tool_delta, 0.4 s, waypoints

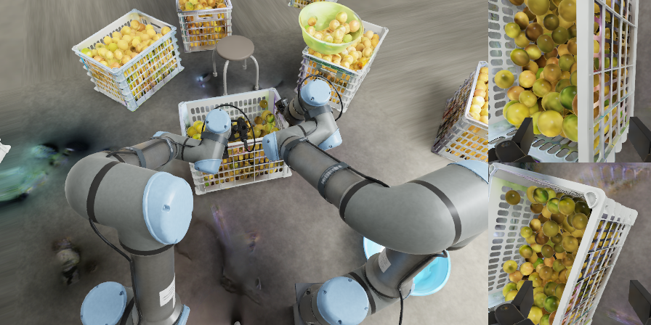R 163 843 710, -14 91 40, 50 41 -76, 87. L -72 944 694, -1 91 41, 21 40 -89, 88. Camera 1331, 1 84 54, 100 -1 0

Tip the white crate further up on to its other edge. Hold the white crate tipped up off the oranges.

R479498607499496536500 L500500500500500500500
